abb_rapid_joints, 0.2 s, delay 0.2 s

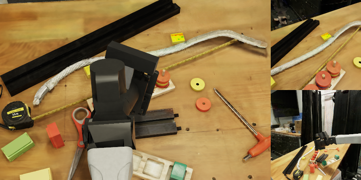R joints 9 115 103 -18 20 16, 572 42 97, 86 -21 -46, -27 -96 -8, 48. Camera 150 -1 777, 52 5 -85, 9 -100 0
MoveAbsJ [8.8,115.1,103.4,-17.6,19.6,15.8], vmax, fine, tool0;
g_MoveTo 47.8;

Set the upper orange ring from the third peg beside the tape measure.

MoveAbsJ [9.4,116.8,102.1,-17.5,22.0,17.2], vmax, fine, tool0;
g_MoveTo 48.5;
